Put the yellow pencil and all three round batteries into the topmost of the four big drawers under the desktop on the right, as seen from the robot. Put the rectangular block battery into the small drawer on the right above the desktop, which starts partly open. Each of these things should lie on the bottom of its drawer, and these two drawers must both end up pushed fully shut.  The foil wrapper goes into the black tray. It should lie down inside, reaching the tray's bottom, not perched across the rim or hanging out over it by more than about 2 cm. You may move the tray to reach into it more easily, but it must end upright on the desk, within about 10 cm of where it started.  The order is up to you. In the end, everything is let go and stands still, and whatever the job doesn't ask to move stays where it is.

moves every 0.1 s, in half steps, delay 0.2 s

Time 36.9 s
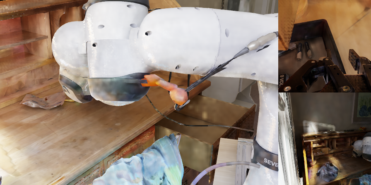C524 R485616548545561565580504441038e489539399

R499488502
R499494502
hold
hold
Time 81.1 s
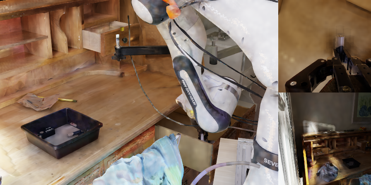C524 R559669523524590535486539409014e518521460

R495504504
hold
hold
hold
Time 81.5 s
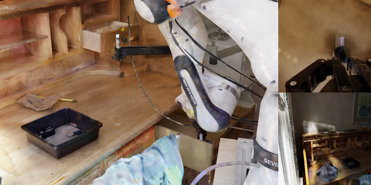C524 R558670525522591535487538409014e519522461

R498498496
R499498497
R499496497
R498496499
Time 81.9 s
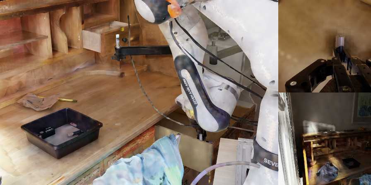C524 R558670525522591534486538409014e519522461

R498496499
R498496499
R498496499
R498496499
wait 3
R502498497
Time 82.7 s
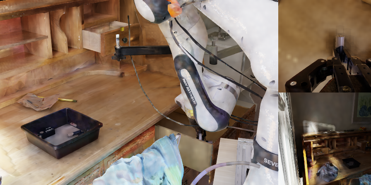C524 R558670525522591534486538409014e519521461

R504498498
R504498498
hold
hold
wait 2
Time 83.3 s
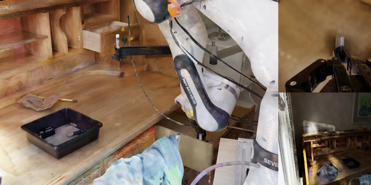C524 R558670524523591534486538409014e519521461

hold
R502500501500500500514
R500500500500500500512
R500500500500500500512
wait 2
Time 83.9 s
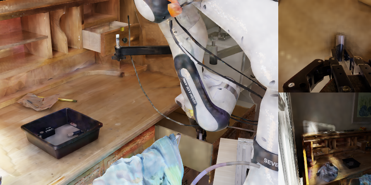C524 R558670524523591534486538409026e519520460

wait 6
R494478491
R487454483
R488440478503502499500
R489432476
R510424478509510494500
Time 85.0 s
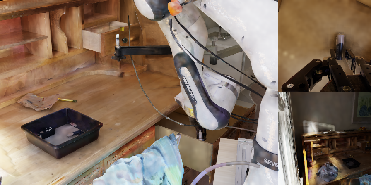C524 R557666523523591535486538409026e518518458

R529420481515516488500
R552410486525524483500
R564404489533528478500
R572402491538530474500
